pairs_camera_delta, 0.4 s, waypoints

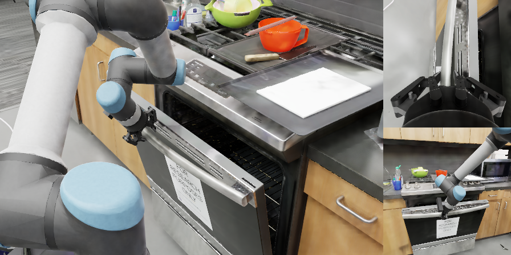R -143 18 1439, 27 36 89, 64 -76 11, 34. Camera 649, 0 -85 -52

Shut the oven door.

position x=+8 y=-10 z=+3 rotation rx=+0.8 ry=+0.3 rz=+0.1 grip=-1
